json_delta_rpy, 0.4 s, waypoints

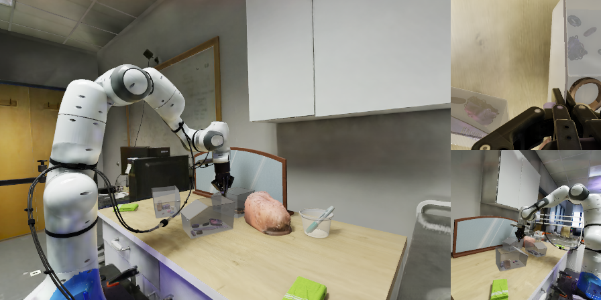R 604 14 96, 8 2 -100, 99 -6 8, 4. Camera -133 -703 352, 72 69 -4, 69 -72 -3

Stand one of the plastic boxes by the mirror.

{"arm": {"position": {"x": -0.7, "y": -1.9, "z": -3.6}, "rotation": {"roll": -1.3, "pitch": -1.1, "yaw": -0.9}, "grip": 0.00}}
